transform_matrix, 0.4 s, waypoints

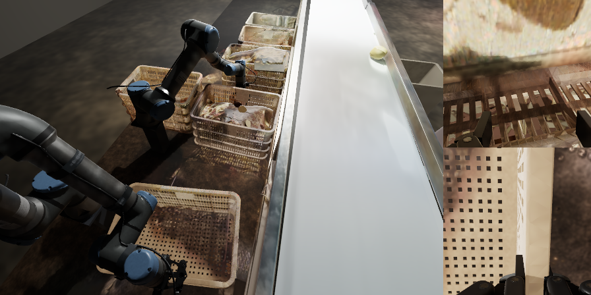R 452 -424 239, 0 0 -100, 21 -98 0, 14. L 455 762 98, 20 -44 -88, 98 1 22, 70. Camera 670 -434 1122, -18 59 -79, 95 30 0
right matrix: 0.977 0.215 -0.003 0.452 0.215 -0.977 0.000 -0.424 -0.002 -0.001 -1.000 0.239; gripper: 0.014
left matrix: 0.087 0.976 0.202 0.455 0.898 0.011 -0.439 0.762 -0.431 0.220 -0.875 0.098; gripper: 0.070

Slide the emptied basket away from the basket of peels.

right matrix: 0.980 0.200 0.000 0.450 0.200 -0.980 0.000 -0.448 0.000 0.000 -1.000 0.235; gripper: 0.005
left matrix: 0.087 0.975 0.203 0.455 0.898 0.011 -0.440 0.762 -0.432 0.221 -0.875 0.099
